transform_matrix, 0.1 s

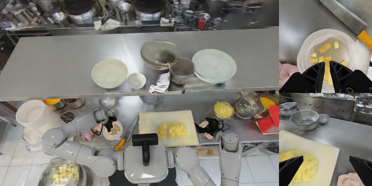R 257 -418 242, 77 29 -57, 37 -93 2, 89. L 316 242 89, 6 -18 -98, -98 -21 -2, 15. Camera -159 28 1310, 54 -2 -84, -4 -100 -1
right matrix: 0.524 0.365 0.769 0.257 0.222 -0.931 0.291 -0.418 0.822 0.018 -0.569 0.242; gripper: 0.089
left matrix: 0.208 -0.977 0.056 0.316 -0.960 -0.215 -0.178 0.242 0.186 -0.016 -0.982 0.089; gripper: 0.015

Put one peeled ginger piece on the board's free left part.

left matrix: 0.204 -0.977 0.064 0.318 -0.959 -0.213 -0.185 0.238 0.195 -0.024 -0.981 0.104; gripper: 0.010
